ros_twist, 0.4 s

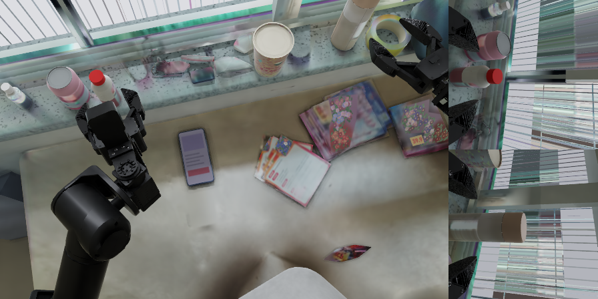R 594 -445 314, 93 35 -12, 35 -94 0, 84. L 580 175 302, 90 21 -38, 21 -98 -3, 71. Camera 190 12 1021, 29 -7 -95, -23 -97 0

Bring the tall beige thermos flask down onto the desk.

right_twist: {linear: {x: 0.113, y: 0.040, z: -0.018}, angular: {x: 0.00, y: 0.00, z: 0.00}}
right_gripper: {position: 0.084}
left_twist: {linear: {x: -0.031, y: -0.023, z: -0.002}, angular: {x: 0.50, y: -0.31, z: -0.20}}
left_gripper: {position: 0.086}
